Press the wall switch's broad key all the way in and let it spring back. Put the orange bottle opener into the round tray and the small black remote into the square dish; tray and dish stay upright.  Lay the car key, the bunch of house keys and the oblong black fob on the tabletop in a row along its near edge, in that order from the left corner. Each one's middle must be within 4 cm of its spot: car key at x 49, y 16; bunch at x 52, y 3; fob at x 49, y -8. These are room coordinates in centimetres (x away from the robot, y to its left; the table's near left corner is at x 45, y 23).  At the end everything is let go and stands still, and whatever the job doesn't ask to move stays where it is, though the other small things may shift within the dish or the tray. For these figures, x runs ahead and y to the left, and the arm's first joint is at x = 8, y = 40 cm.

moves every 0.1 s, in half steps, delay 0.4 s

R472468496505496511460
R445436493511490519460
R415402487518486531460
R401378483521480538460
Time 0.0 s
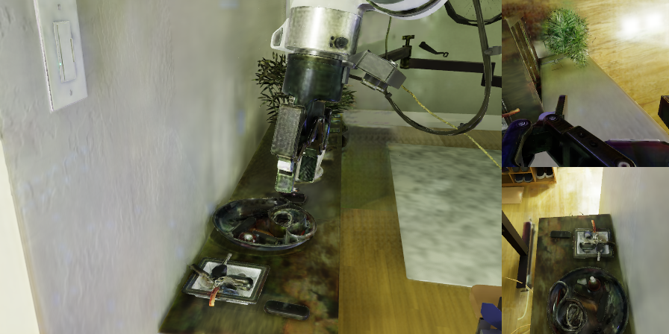C521 R514561388484597482461477411087e627453362

R397370482524478540460
R398368483526478541460
R397370485526478541460
R397372485526478541466
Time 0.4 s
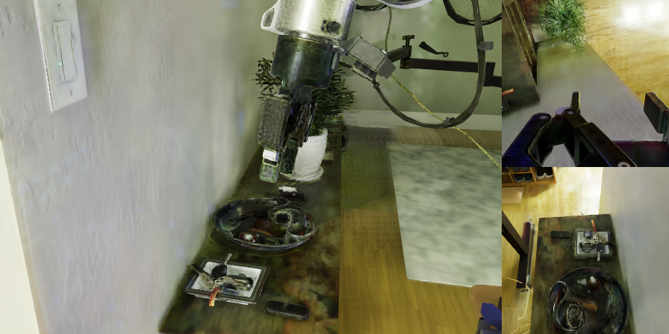C521 R505554388476596485466478409059e628453361

R398374488525478538476
R398376488525480538486
R400384489525480535500
R400392489524480533500
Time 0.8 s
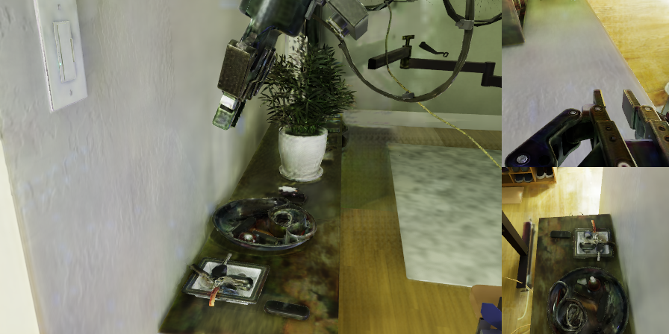C521 R490535385457590493479482404019e630453360

R405404492523482530500
R406410493522484529500
R433440496516488520500
R455466499511492512500
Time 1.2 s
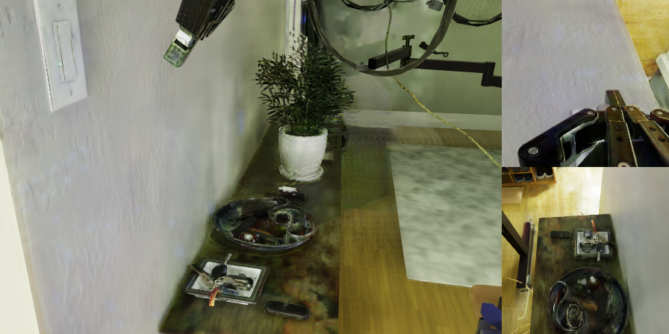C521 R476516382440580497491490401000e629453360

R473486501507494504500
R484492502505496503500
R487492501
R490492501
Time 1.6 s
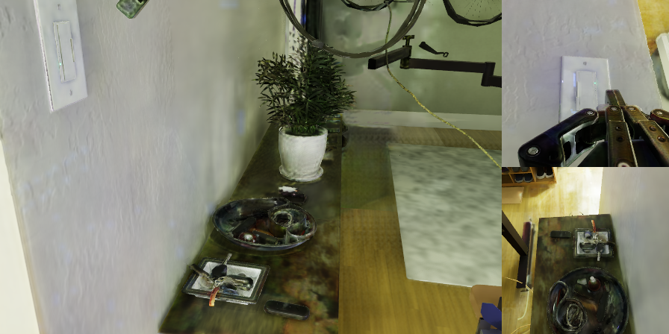C521 R465504381430572499498497400000e625452361

R490494501
R493496500
R496500499
hold
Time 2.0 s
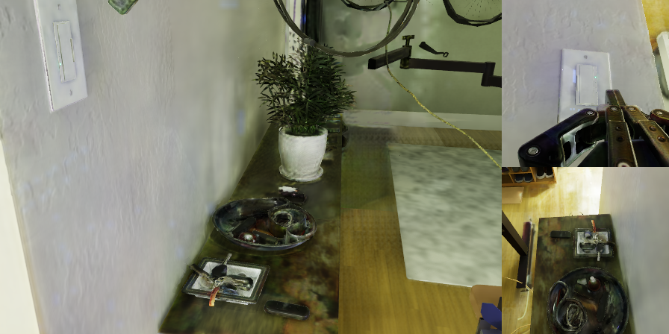C521 R464504381429571500499499400000e623452361

hold
hold
hold
hold
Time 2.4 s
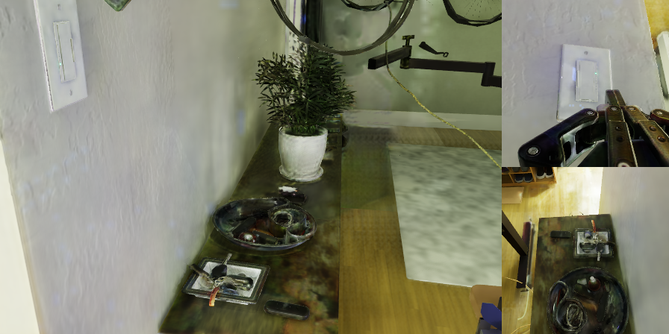C521 R463503381429570500500500400000e622452361

R487516506
R472534513
R457546517
R452552519
R460538514
R459524511
R463514509
R466506509
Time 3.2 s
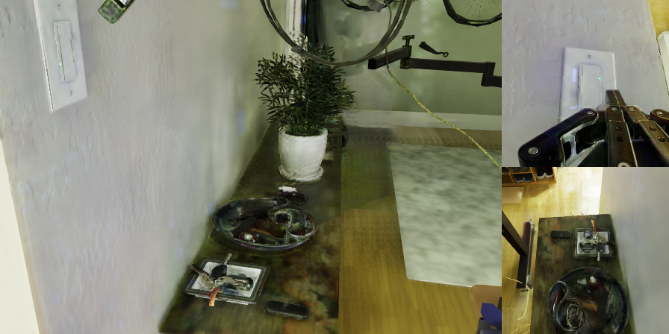C521 R460507382429570500500500400000e619453361

R468504508
R471502507
R472502506
R476500503
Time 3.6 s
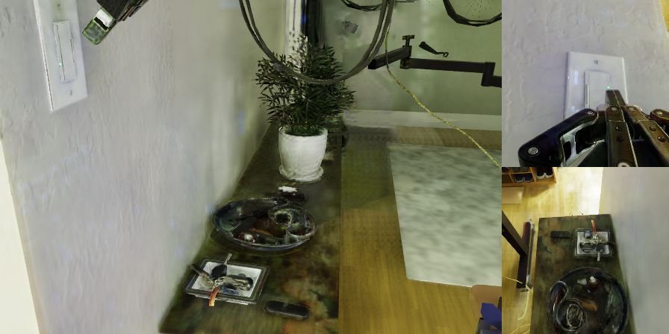C521 R454512384429571500500500400000e612453362

R476500503
R479500503
R482500502
R487500501
